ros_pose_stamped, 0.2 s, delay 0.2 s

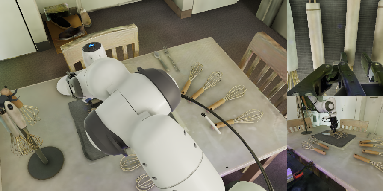R 700 82 33, 2 -8 -100, 100 -1 2, 28. Camera -28 204 958, 59 -24 -77, -37 -93 0
pose: {position: {x: 0.6997, y: 0.0825, z: 0.0331}, orientation: {x: 0.709, y: 0.704, z: -0.022, w: 0.036}}
gripper: {position: 0.0283}

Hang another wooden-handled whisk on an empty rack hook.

pose: {position: {x: 0.6809, y: 0.0311, z: 0.1211}, orientation: {x: 0.689, y: 0.724, z: -0.026, w: 0.029}}
gripper: {position: 0.0408}
